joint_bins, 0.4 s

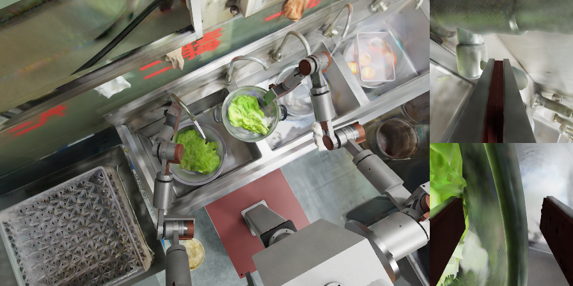R joints 147 -86 -85 -55 15 114 -5, 586 -276 50, -2 28 -96, 9 -95 -29, 47. L joints -125 -93 123 -74 -23 56 -75, 745 126 84, 57 -51 -65, 42 -50 76, 0. Camera 401 123 1179, 11 -6 -99, -45 -89 0

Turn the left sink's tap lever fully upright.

128 127 129 128 127 127 128 119 128 129 128 128 127 129 129 0
